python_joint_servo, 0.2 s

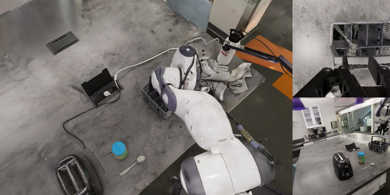R joints 3 17 -56 -115 23 128 50, 396 -454 261, 11 1 -99, 89 -44 10, 40. Camera 274 85 1219, 20 -42 -89, -91 -42 -1
arm.servo_j([0.050, 0.291, -0.985, -2.014, 0.396, 2.229, 0.873])
arm.gripper.move(0.040)

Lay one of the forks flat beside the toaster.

arm.servo_j([-0.051, 0.365, -0.954, -1.931, 0.455, 2.195, 0.795])
